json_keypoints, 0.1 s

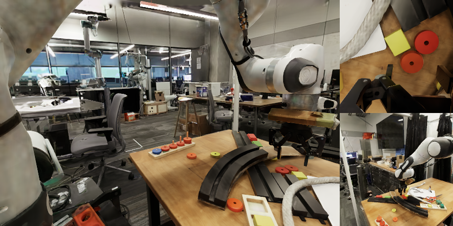R 673 -166 36, 0 0 -100, -12 99 0, 62. Camera 61 -295 305, 63 75 -21, 76 -65 -3
{"arm": {"points": [673.4, -165.8, 155.7, 678.0, -206.8, 35.8, 668.2, -125.4, 35.6]}}

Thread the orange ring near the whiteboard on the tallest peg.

{"arm": {"points": [674.9, -166.3, 154.4, 680.0, -207.7, 34.6, 670.2, -126.2, 34.2]}}
